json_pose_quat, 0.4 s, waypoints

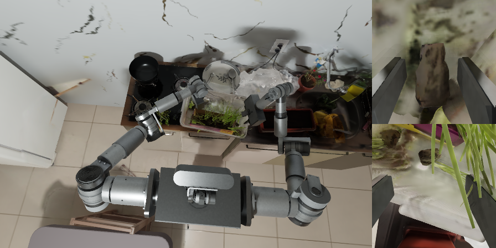R 453 -266 163, -5 19 -98, 97 23 0, 48. L 569 19 78, 4 -8 -100, -89 -46 0, 35. Camera -9 47 1308, 33 2 -94, 8 -100 0
{"right": {"position": [0.453, -0.266, 0.163], "rotation": [0.078, -0.617, -0.781, -0.060], "gripper": 0.048}, "left": {"position": [0.569, 0.019, 0.078], "rotation": [0.024, 0.853, -0.520, 0.040], "gripper": 0.035}}

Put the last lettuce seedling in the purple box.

{"right": {"position": [0.454, -0.266, 0.163], "rotation": [0.075, -0.618, -0.780, -0.061]}, "left": {"rotation": [0.026, 0.853, -0.521, 0.035], "gripper": 0.018}}
